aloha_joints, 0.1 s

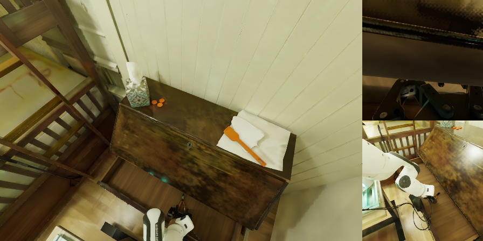R joints -83 61 36 -133 3 200 -75, 441 -306 -87, 51 3 -86, -10 99 -2, 65. Camera 425 -304 1021, 47 20 -86, 39 -92 0
[-1.448, 1.067, 0.634, -2.315, 0.048, 3.489, -1.306, 0.74]

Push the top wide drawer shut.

[-1.521, 0.947, 0.686, -2.426, 0.054, 3.471, -1.276, 0.74]
